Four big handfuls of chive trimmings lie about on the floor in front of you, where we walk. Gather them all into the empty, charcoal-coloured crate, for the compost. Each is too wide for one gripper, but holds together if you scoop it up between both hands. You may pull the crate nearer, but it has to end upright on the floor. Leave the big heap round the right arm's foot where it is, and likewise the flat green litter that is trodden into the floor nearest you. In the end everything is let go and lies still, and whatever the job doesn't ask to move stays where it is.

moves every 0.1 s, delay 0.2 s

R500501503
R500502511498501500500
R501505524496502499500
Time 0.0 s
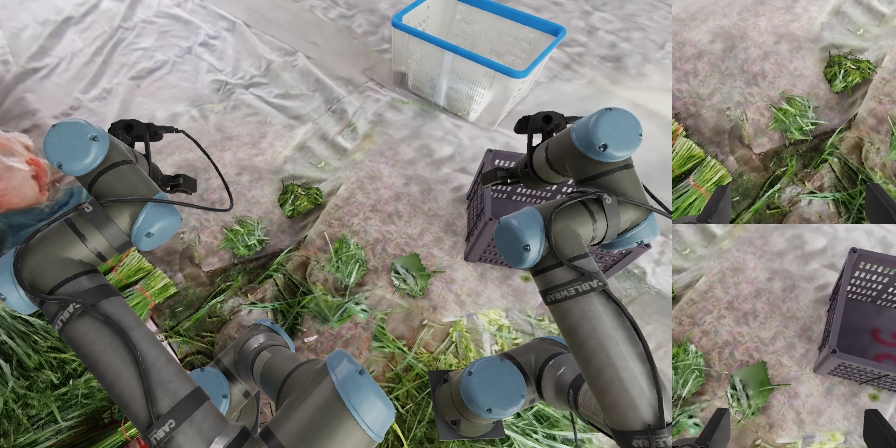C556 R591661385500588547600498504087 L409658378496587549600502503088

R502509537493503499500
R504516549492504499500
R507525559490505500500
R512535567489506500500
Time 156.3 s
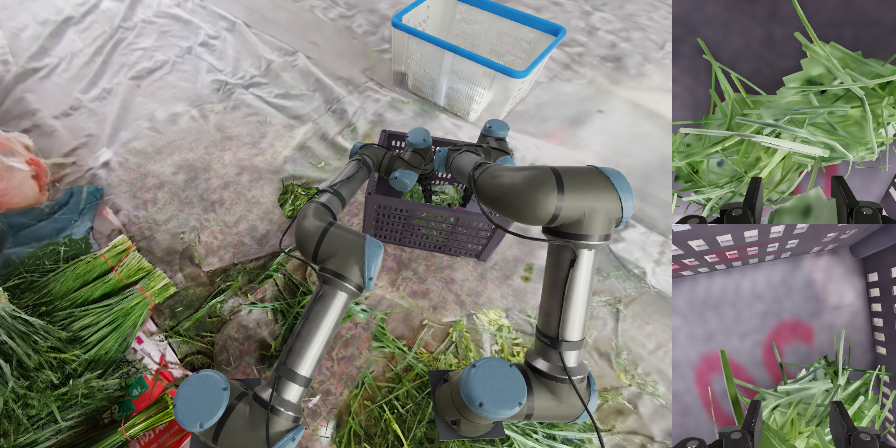C556 R613774458496599487459487410048 L583778468526596505500495600049

R499511501499499499500 L507509496
R499511500 L507509496499501499500
R499512500 L507508496
R498511501 L507509496498500499500
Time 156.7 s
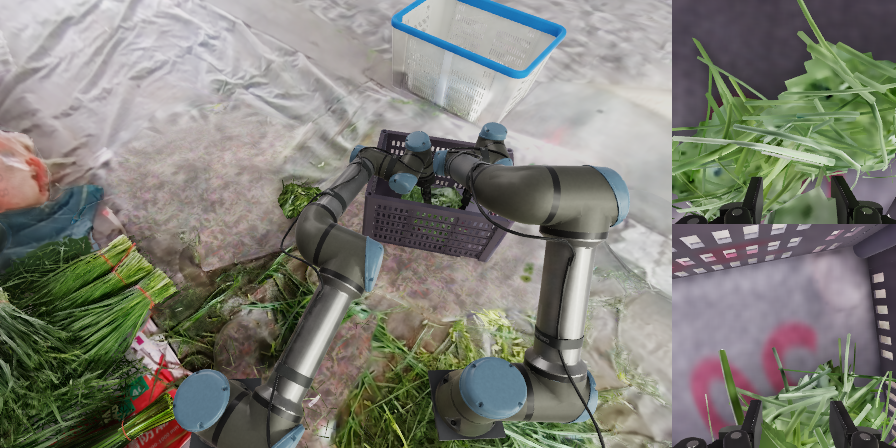C556 R613778458498599486459486410048 L583782467527596504500496600049

R498511500499500500500 L506508496
R498507500 L507505497
R498506501 L506503497
R497506501 L506503497
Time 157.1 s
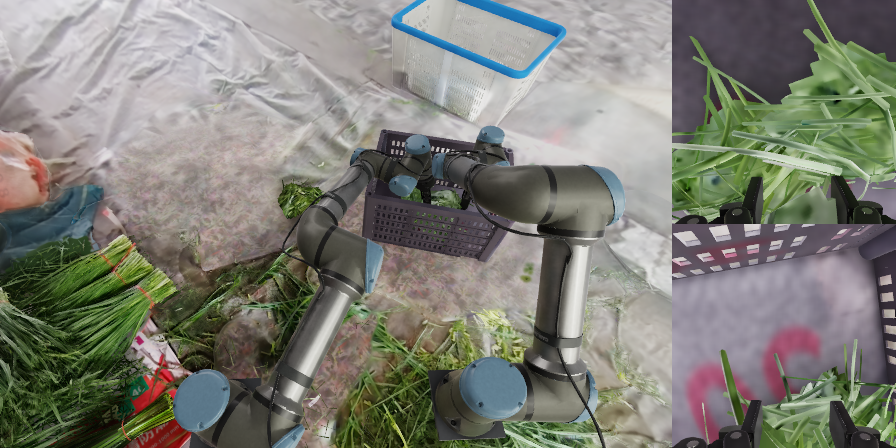C556 R614781457498599485459485410048 L584785467527596503500497600049

R497507501 L506504497
R498507501 L506504497
R498506500499499500500 L506502497499501498500
R498505500 L506502496
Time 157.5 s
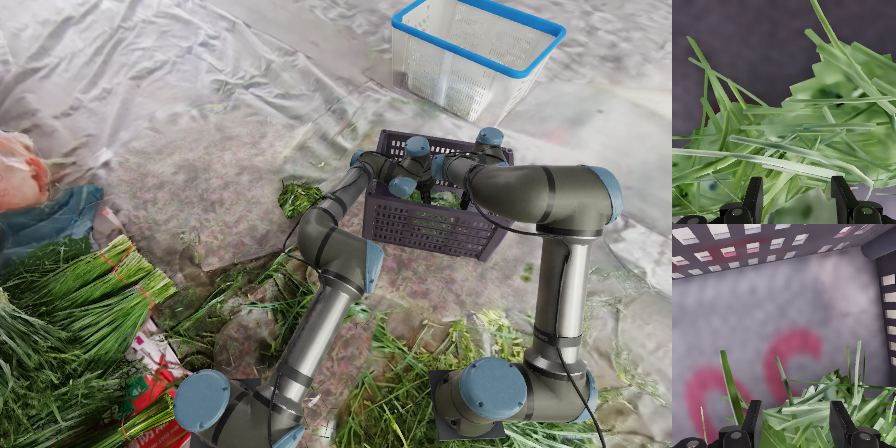C556 R614783458498599485459485410048 L584787467527596503499497600049

R498505500 L506502496
R497505501 L505502498
R497505501 L505502498
R497505501 L506502498
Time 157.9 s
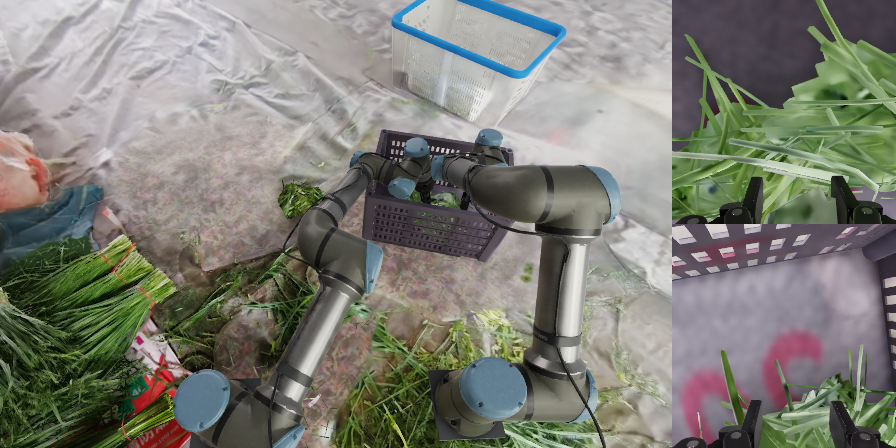C556 R614785457499599484459485410048 L584789467528596502500498600049

R497504501 L506501497
R497504501 L506501497
R497504501 L506500497
R497504501499500500500 L506501497
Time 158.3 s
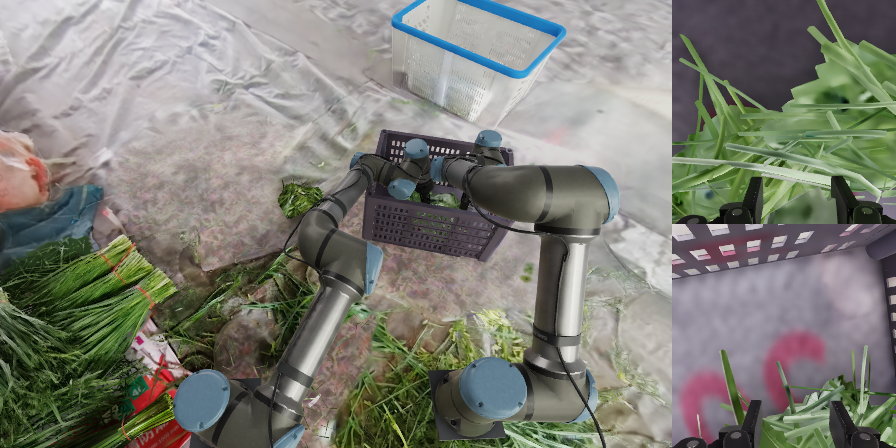C556 R614786457499599484459485410048 L585790467528596502500498600049

R497504501 L506501497
R497504500 L506500496
R497504501 L506501496
R497504501 L506500496
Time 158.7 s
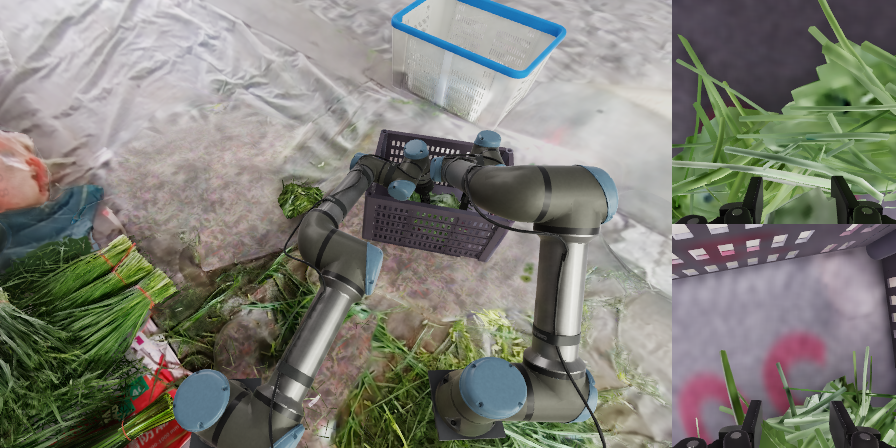C556 R614787457499599483459484410048 L585791467528596502500498600049

R497504501 L506500497
R498503501 L506500497499500499500
R498504501 L506501497
R498504501 L506500497
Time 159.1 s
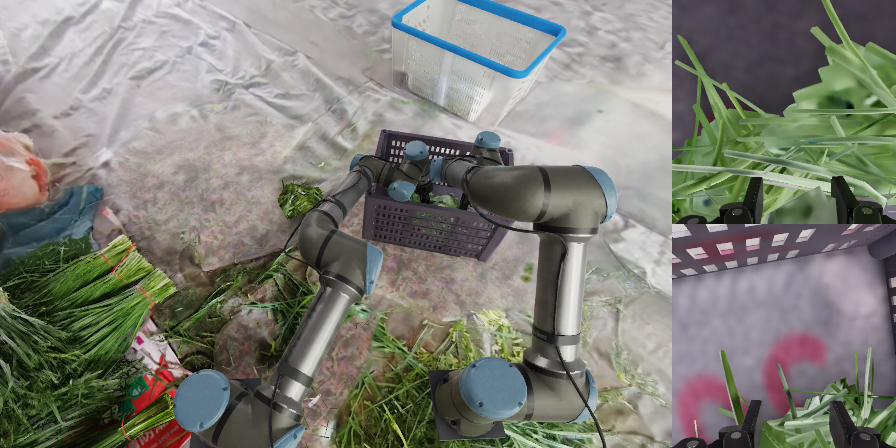C556 R614788457499599483459484410048 L585792467528596502500498600049

R497503501 L506499497
R497501501 L506498497
R497501501 L506497497
R497501501 L506497497
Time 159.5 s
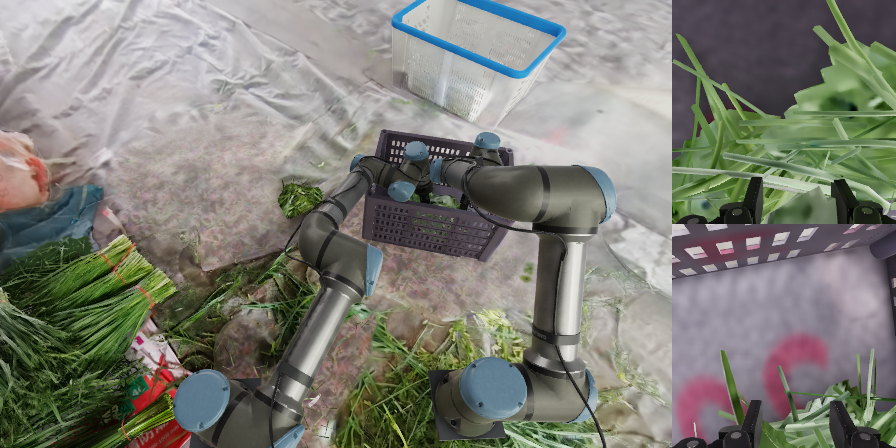C556 R615788457499599483459484410048 L585793467528596501499499600049

R497501501 L506497497
R497501501 L506497497
R497501501 L506497497
R497501501 L506497497
R498499500 L502497498
R500498500 L498497500
R502497500 L495495501
R504495499 L492492505
R505494499 L490493505
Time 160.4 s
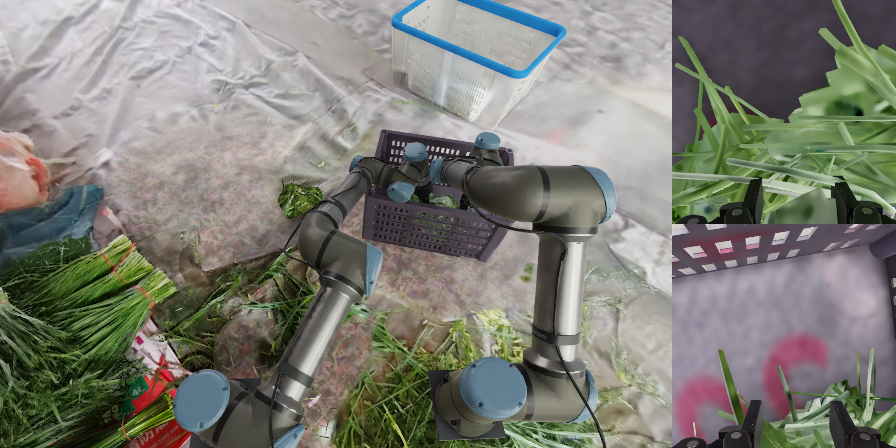C556 R614788457499599483459484410048 L584793466528596500500500600049

R505493499 L489495506
R504490499 L492489504
R502486500 L496484503501501499500
R500478501502499499500 L498475502502502499500
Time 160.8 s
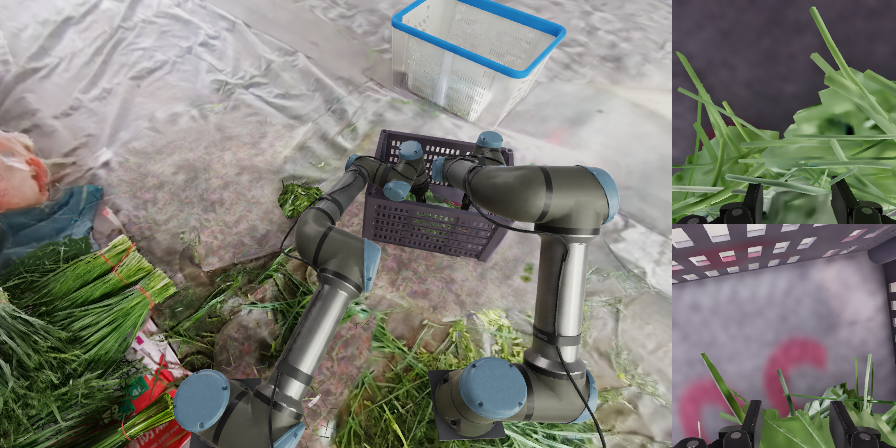C556 R616786457499599483459484410048 L580793468528596500500500600049

R499473501503499499500 L498471503502502499500
R497461500504499499521 L496458504503503498521
R497453501504499499521 L495451504503503498521
R496443500505499499539 L494440504504504498538
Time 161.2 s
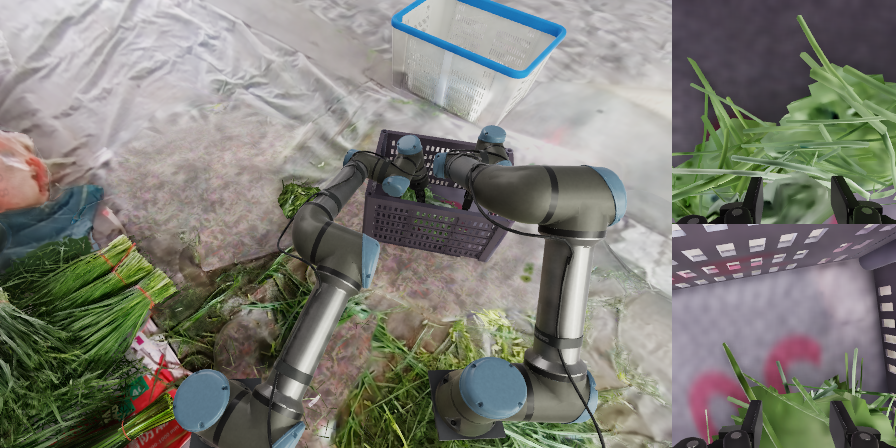C556 R616777457500599486460487409049 L580784468530596502502498600050

R496440500506499498527 L494436504504504498525
R494437500506498499518 L492434503504505498518
R493437500506498499509 L491435503503504498509
R489439498505498500500 L485436501503504499500
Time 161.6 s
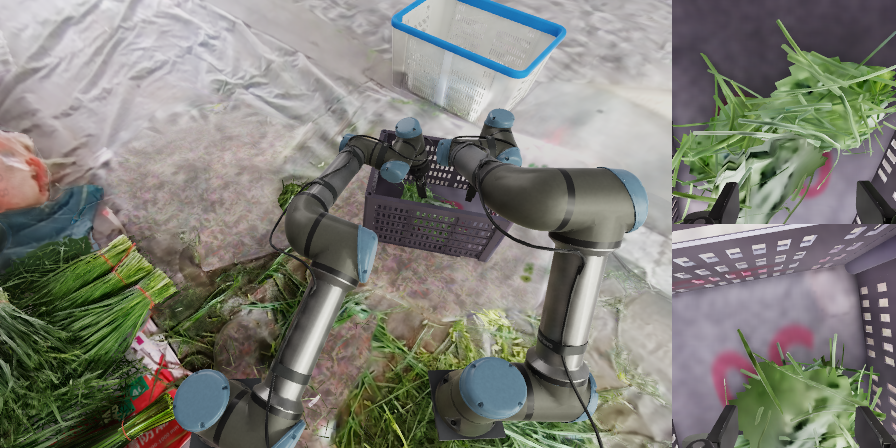C556 R614756457501600493461494408088 L577762469532595504508493599088

R484441496506498500500 L480437499502504500500
R476447493504498501500 L470441495502504501500
R471451491504497503500 L465445493501504501500
R466458489502497504500 L458451490500503502500
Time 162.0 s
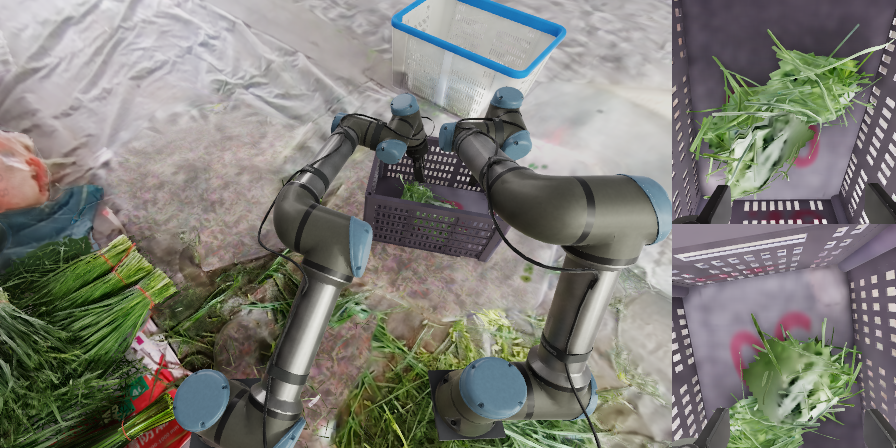C556 R608734456501600500464500407088 L571741469533594505513491599088

R463461488502496505500 L455454489499503502500
R460465487501497505500 L452458487499502503500
R459466486502497505500 L451458487499502503500
R459468486502497505500 L451459486499502504500
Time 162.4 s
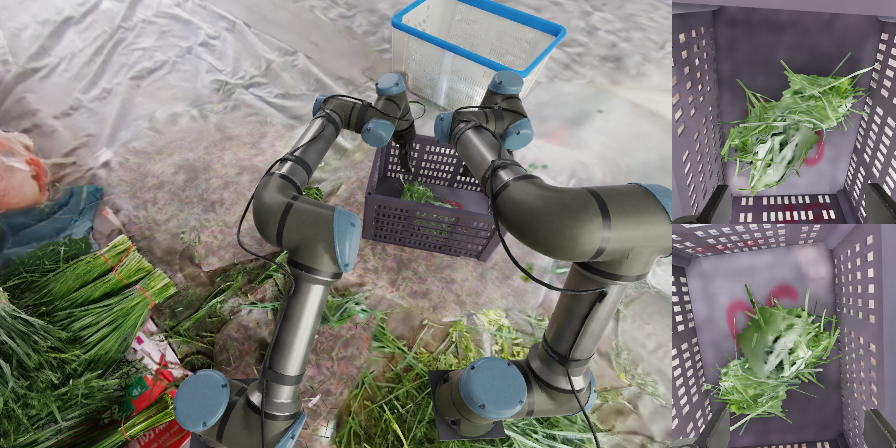C556 R595720452495600502468501405088 L555725464530595502517492598088

R459468486501496505500 L450459486498502503500
R460468487501496505500 L450460486498502503500
R460467487501496505500 L451460487498502503500
R459466487502497505500 L451460486499502504500
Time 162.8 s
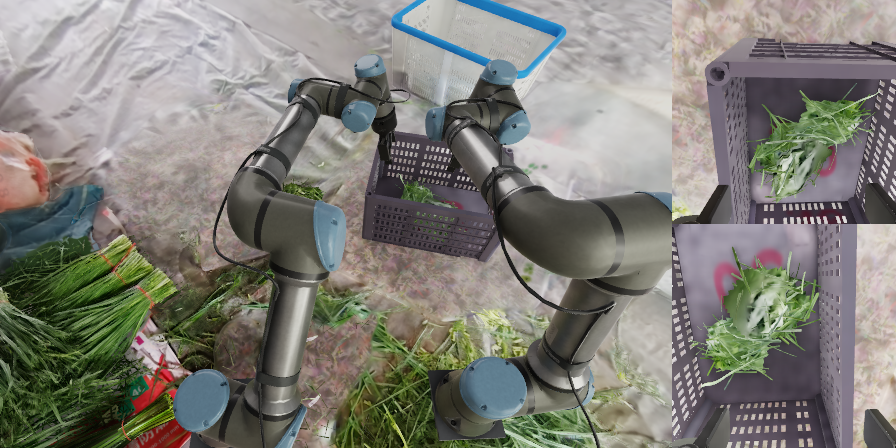C556 R580708447489599503472500404088 L537711459526596499520495598088

R459467487501497505500 L451459486498502504500
R462469488501497505500 L454462486498502504500
R465472489501497505500 L457464488498502503500
R479483493501498503500 L474477493
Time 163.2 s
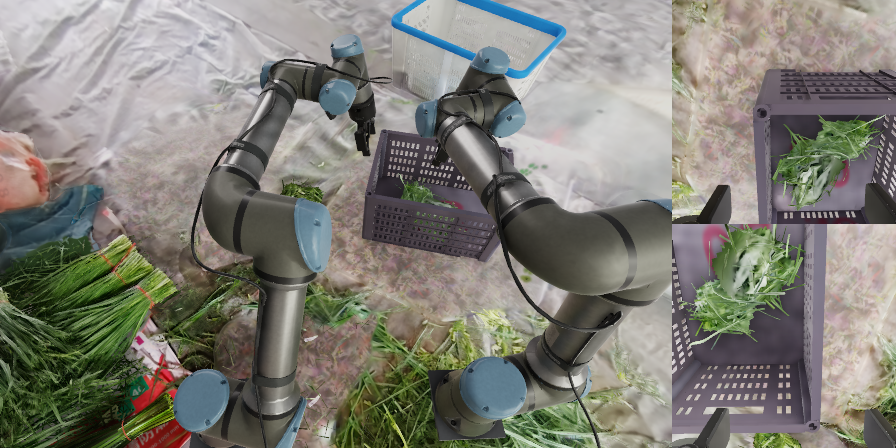C556 R565697442482598504476500403088 L519698454522598495522500597088

R491492497 L489488497
L500497500
L500497500
L500497500
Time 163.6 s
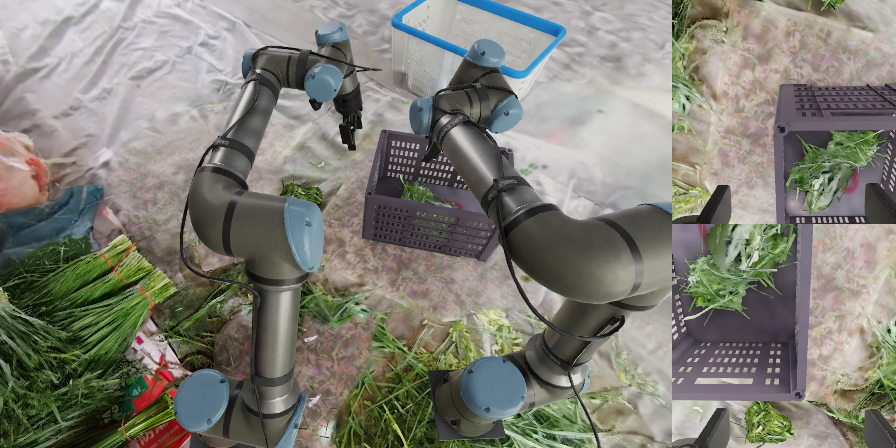C556 R560692441480598505477500403088 L513693452520598495523501597088

L500497500
L500498500
L500498499
hold
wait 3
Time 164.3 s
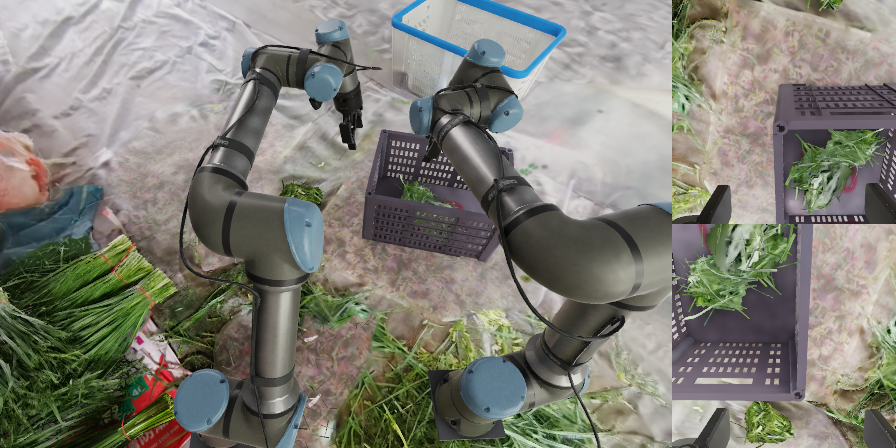C556 R560692441480598505477500403088 L513692452520598495523500597088

L497504504500501500500
L491514516501503500500
L481530533502507500500
L470547549503511500500
L460561559504514500500
L450574566504516500500
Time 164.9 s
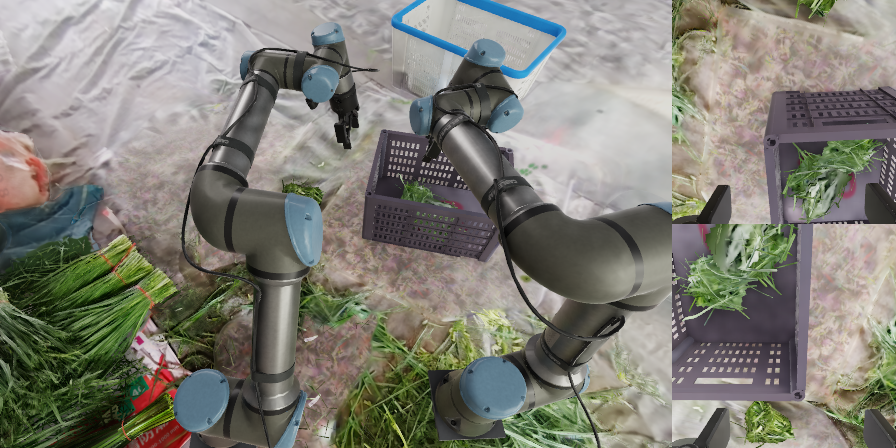C556 R560692441480598505477500403088 L507700461520598496531498595088

L441585568505518500500
L432593566505520500500
L427599560505520500500
L424601553504520500500
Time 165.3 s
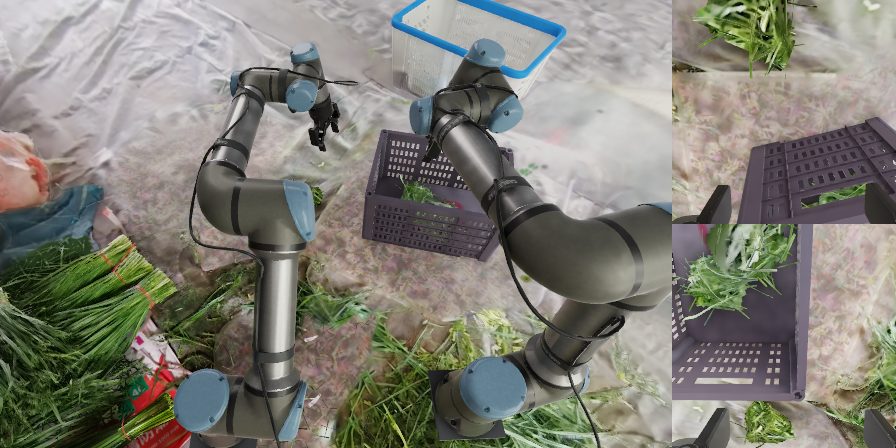C556 R560692441480598505477500403088 L487729485519598497551492586088

L425600543504519500500
L428595533504518500500
L436586524503516500500
L445574516502513500500
